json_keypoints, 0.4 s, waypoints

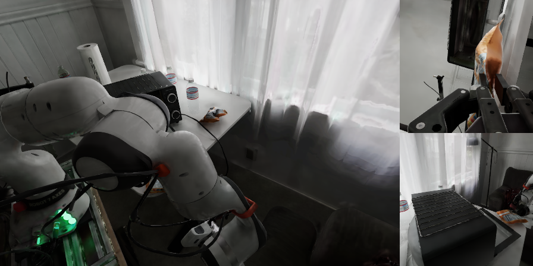R 333 -118 19, 3 97 22, 16 21 -96, 16. Camera 168 -574 640, 41 65 -63, 81 -58 -7
{"arm": {"points": [329.1, -235.4, -7.2, 329.7, -122.3, 37.0, 335.5, -114.5, 1.9]}}

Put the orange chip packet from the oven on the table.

{"arm": {"points": [329.0, -235.1, -6.2, 327.5, -125.0, 50.7, 337.3, -111.5, -8.9]}}
